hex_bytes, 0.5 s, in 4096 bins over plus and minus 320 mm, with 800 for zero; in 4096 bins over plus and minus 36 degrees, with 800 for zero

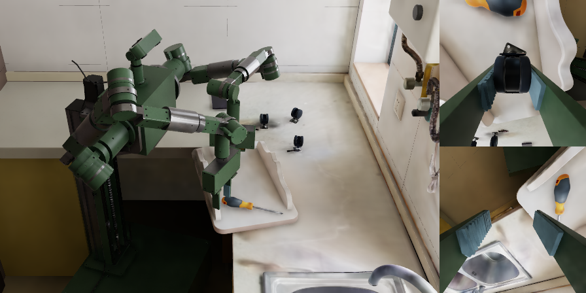R 6 1058 1256, 0 100 0, 50 0 86, 59. L 43 1095 1497, -1 100 0, -99 -1 10, 34. Camera 1226, 0 56 83, 100 0 0

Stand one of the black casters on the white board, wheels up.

80080080080080080050F81480A81E800800800FFF
